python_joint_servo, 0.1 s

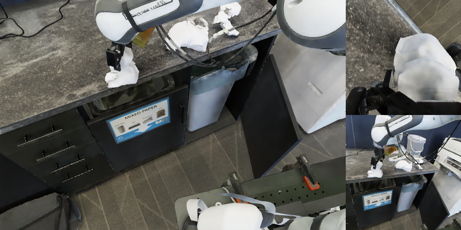R joints 9 45 30 -85 -25 129 -16, 622 399 84, 6 8 -100, -88 48 -1, 88. Camera 25 351 685, 51 -10 -85, -19 -98 0
arm.servo_j([0.151, 0.787, 0.526, -1.476, -0.438, 2.250, -0.278])
arm.gripper.move(0.088)

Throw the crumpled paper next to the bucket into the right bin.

arm.servo_j([0.180, 0.818, 0.506, -1.429, -0.459, 2.244, -0.269])
arm.gripper.move(0.048)
